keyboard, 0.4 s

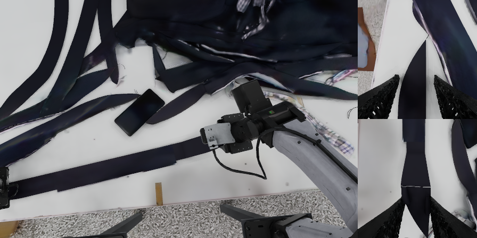R 128 665 144, -35 94 2, -22 -10 97, 46. L -544 733 -6, -46 88 -9, -22 -2 98, 70. Camera 750, 0 96 29, 100 -1 0

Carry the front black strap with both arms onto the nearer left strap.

R> x45 L> f2
